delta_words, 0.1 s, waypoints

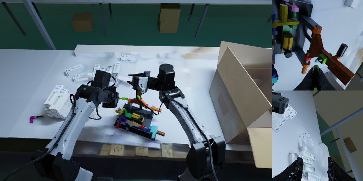R -33 497 471, -92 12 38, 14 -79 59, 32. L -103 601 426, 31 82 48, 5 -52 85, 5. Camera 872, -1 78 62, 100 1 0

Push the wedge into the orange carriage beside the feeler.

R right 9 down 9 near 5 tipaway 34 ccw 1 tipright 3 open 5 L right 0 tipaway 0 close 5
